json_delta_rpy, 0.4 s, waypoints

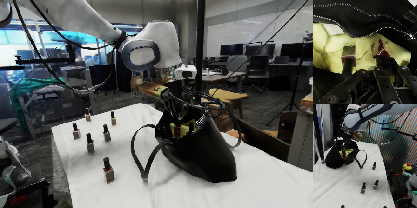R 683 -44 131, 20 0 -98, 1 100 0, 17. Camera 322 -469 389, 50 80 -32, 84 -55 -5

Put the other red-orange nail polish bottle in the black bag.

{"arm": {"position": {"x": 2.7, "y": 0.6, "z": 0.7}, "rotation": {"roll": -0.3, "pitch": -0.7, "yaw": 0.4}, "grip": 0.00}}
